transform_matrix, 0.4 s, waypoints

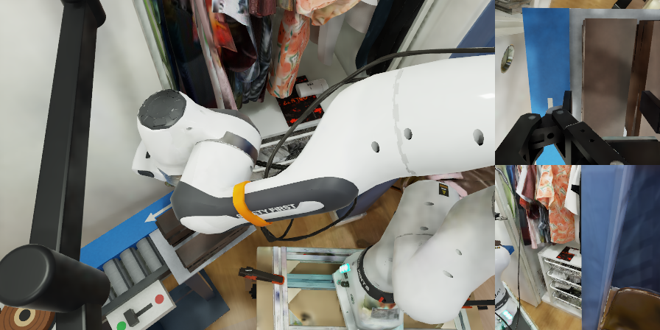R 442 -126 259, 0 0 -100, -61 79 0, 68. Camera 322 146 968, 1 -45 -89, -100 -2 0
matrix: -0.793 -0.609 -0.004 0.442 -0.609 0.793 0.000 -0.126 0.003 0.002 -1.000 0.259; gripper: 0.068

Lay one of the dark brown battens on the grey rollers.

matrix: -0.795 -0.606 0.005 0.442 -0.606 0.795 -0.004 -0.127 -0.002 -0.006 -1.000 0.250; gripper: 0.069
